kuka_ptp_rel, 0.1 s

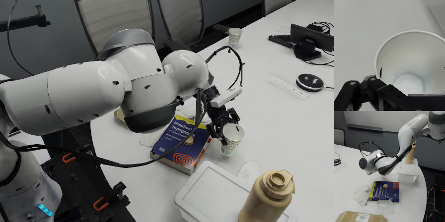R joints -36 72 46 -85 -104 95 -42, 659 -195 120, 0 -77 -64, -100 0 1, 81. Camera 55 -498 888, 47 54 -70, 75 -66 0

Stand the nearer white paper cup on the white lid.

PTP_REL {A1 -0.26, A2 -0.51, A3 0.26, A4 -0.48, A5 0.18, A6 -0.17, A7 -0.11}
GRIP(81.0)
